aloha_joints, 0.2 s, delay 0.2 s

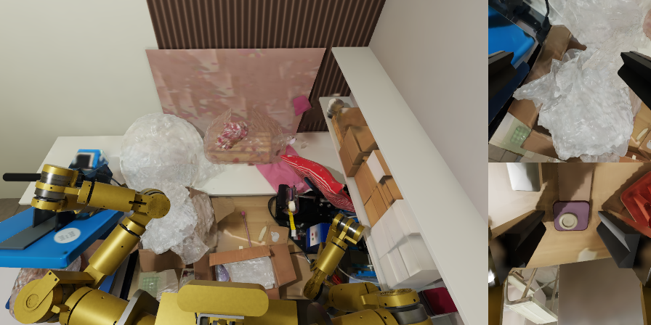R joints -75 104 132 -115 -37 129 -36, 267 -384 17, -31 -1 -95, -9 -99 4, 52. L joints -16 106 46 113 -89 122 41, 398 477 414, 54 3 -84, 53 -79 31, 91. Camera -102 -38 1292, 63 4 -77, 6 -100 1
[-0.271, 1.855, 0.795, 1.980, -1.560, 2.133, 0.718, 1.00, -1.312, 1.816, 2.302, -2.009, -0.652, 2.246, -0.631, 0.57]

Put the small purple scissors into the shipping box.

[-0.271, 1.855, 0.795, 1.980, -1.560, 2.133, 0.718, 1.00, -1.324, 1.794, 2.281, -2.005, -0.622, 2.258, -0.601, 0.57]
